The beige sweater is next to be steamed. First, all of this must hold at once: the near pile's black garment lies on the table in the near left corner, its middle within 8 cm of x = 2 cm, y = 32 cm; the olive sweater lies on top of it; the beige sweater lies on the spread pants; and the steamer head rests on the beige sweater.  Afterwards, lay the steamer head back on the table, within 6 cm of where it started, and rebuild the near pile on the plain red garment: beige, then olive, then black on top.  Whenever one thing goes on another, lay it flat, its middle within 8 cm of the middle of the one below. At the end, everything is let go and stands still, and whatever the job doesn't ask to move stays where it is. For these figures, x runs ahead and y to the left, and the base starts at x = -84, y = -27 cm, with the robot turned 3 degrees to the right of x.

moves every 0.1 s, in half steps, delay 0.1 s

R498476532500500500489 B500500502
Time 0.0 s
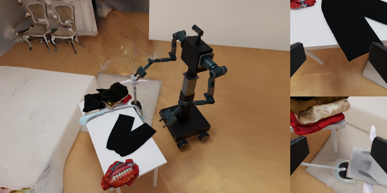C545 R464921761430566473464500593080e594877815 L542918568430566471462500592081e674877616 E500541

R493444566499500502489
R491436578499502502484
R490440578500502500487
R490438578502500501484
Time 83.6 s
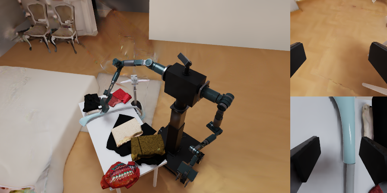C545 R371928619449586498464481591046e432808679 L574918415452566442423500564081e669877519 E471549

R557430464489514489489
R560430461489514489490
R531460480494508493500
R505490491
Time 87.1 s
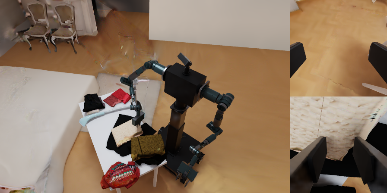C545 R480943578497600496564506576033e456854660 L574918415452566442423500564081e669877519 E471549

R502510505
R500500500
hold
hold
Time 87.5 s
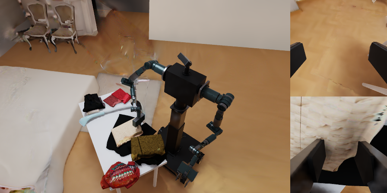C545 R481947579497600497564504577033e458855661 L574918415452566442423500564081e669877519 E471549

hold
R500504500
R500508500
R500506500
R500506500
R502510501
R502508501
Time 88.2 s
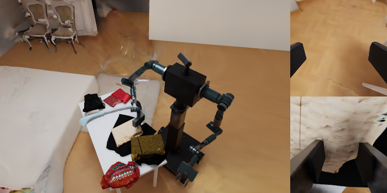C545 R481948579497600497564505577033e458856661 L574918415452566442423500564081e669877519 E471549

R500500500
R500500500
R500500500
R499498502
R499496502
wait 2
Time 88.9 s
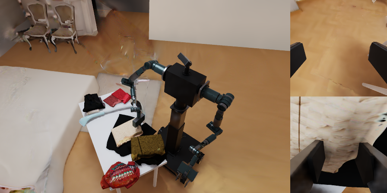C545 R481948578497600496564505577033e458856661 L574918415452566442423500564081e669877519 E471549

R501500498500500500467
R500500500500500500467
R502500501500500500490
R501500498500500500492
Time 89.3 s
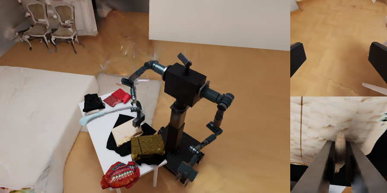C545 R481948578497600496564505577009e458856661 L574918415452566442423500564081e669877519 E471549

R500500500500500500492
R500500500500500500492
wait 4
R496452499
R490404498
R479390492
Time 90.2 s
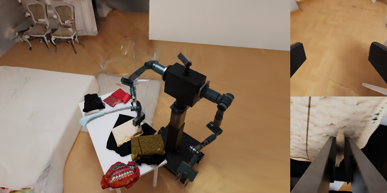C545 R481941579498600497564504577009e456854661 L574918415452566442423500564081e669877519 E471549

R470392489
R456398485
R444404483
R438406483
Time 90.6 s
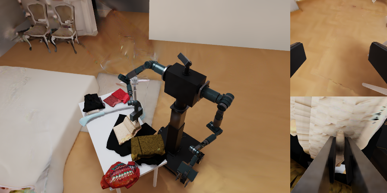C545 R474919577498600497564504577009e448846660 L574918415452566442423500564081e669877519 E471549

R434408481e457444490
R435408479e457442488
R432406481
R432406481
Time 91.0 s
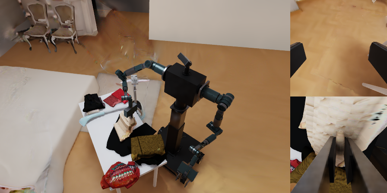C545 R461899574498600497564504577009e439835657 L574918415452566442423500564081e669877519 E471549

R432408481
R433410491
R431410501
R430414520
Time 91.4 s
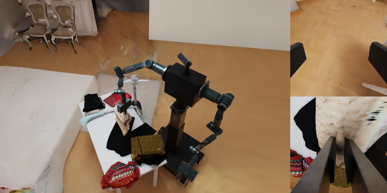C545 R447879572498600497564504577009e434825656 L574918415452566442423500564081e669877519 E471549

R429418535497502501492
R427422545499504502492
R429426550
R431426551499504502492e490442548
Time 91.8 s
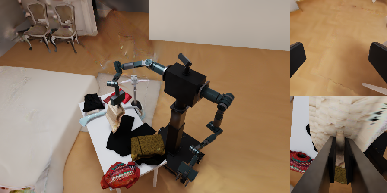C545 R432862579497600497564504576009e430815662 L574918415452566442423500564081e669877519 E471549

R429426552e494444545
R459458529
R490490505
hold
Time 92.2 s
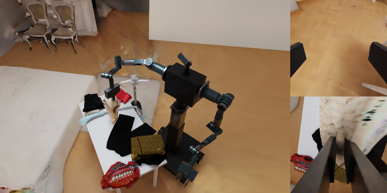C545 R421850588497600497566504575009e429806670 L574918415452566442423500564081e669877519 E471549

hold
hold
R497500503e500496504
R488500508e499486508
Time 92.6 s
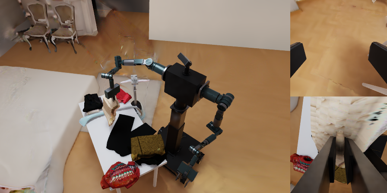C545 R421850588497600497566504575009e429806670 L574918415452566442423500564081e669877519 E471549

R476498517504498501492e499474515
R466496528506496502492e500464522
R456496537506496502492e502456533
R448496551e508450541
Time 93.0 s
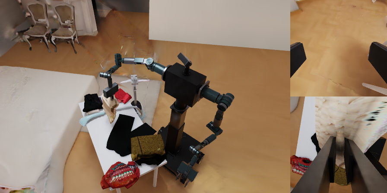C545 R415850592496600499564503577009e429800674 L574918415452566442423500564081e669877519 E471549

R442496563504498501492e513448550
R435498576504500501492e518450554
R433502586504504501492e523454558
R436504595502506501492e528460562
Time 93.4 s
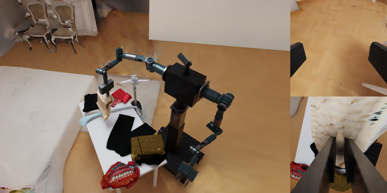C545 R402850606495600502563502578009e432790685 L574918415452566442423500564081e669877519 E471549

R440508601498508499492e533470564
R445512603498510499492e536478563
R454518604498510499492e535486559
R461520596496508499492e535494554
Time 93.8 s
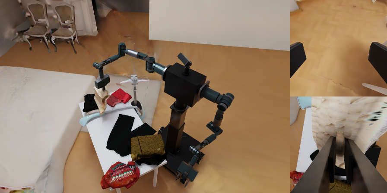C545 R390852628496600501567502574009e439783698 L575918415452566442423500564081e669877519 E471549

R471522585494508498492e531498546
R481520568494506498492e527502536
R487518551498504499492e519502524
R493510529e511502515
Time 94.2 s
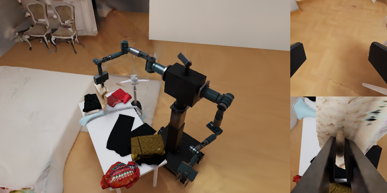C545 R384856645497600498571504571009e445783707 L574918415452566442423500564081e669877519 E471549

R498504510e504500506
hold
hold
hold
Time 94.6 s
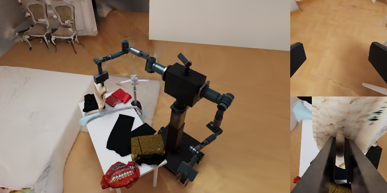C545 R383857647497600498571504570009e446783708 L574918415452566442423500564081e669877519 E471549

hold
hold
R499510515500502500492e507504509
R496538554501504503492e525510529
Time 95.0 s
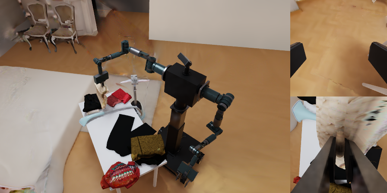C545 R383857647496600498571504570009e447783709 L574918415452566442423500564081e669877519 E471549

R500578605502508505492e549518555
R520616649505510504492e573528573
R547646677506510502492e593538581
R582666687504510501492e612544582
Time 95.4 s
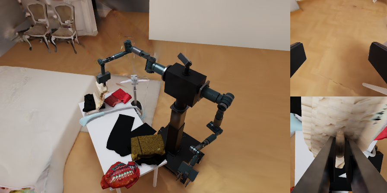C545 R384876670492600499573506568009e458787719 L576918415452566442423500563081e669877520 E471549

R624680677503508499492e625550575
R661686653501506496492e632554562
R684680617498504493492e630554546
R688656573495500492492e619550531
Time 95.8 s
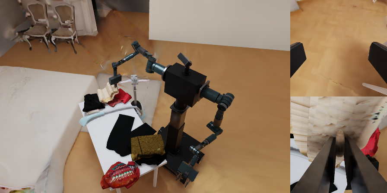C545 R411914705492600502576505564009e483797734 L575918415452566442423500563081e669877519 E471549

R680630540495498492492e604542519
R643596512494498493492e580532509
R588554499e546518503
R534520500e519506501
